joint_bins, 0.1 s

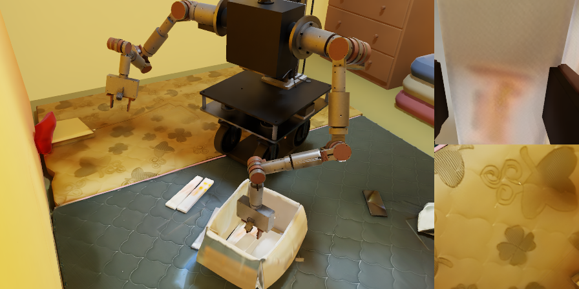R joints -78 52 103 -120 40 116 -19, 460 -451 359, 29 -1 -96, 61 -77 20, 72. L joints -108 -68 135 -77 -30 76 -50, 468 376 98, -1 1 -100, 4 -100 -1, 42. Camera 1320 938 1210, -62 -55 -56, -66 75 0

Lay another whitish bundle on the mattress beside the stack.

128 128 128 128 128 128 128 253 125 132 127 116 124 139 124 128
